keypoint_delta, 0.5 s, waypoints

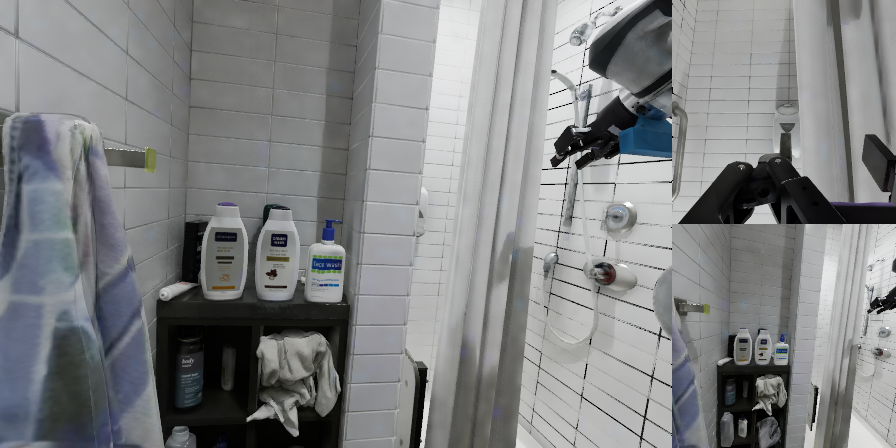R 497 -108 716, -7 53 85, -100 0 -9, 56. Camera 269, 1 9 100, 100 -8 0

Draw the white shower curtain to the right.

R486572614503501501494501500
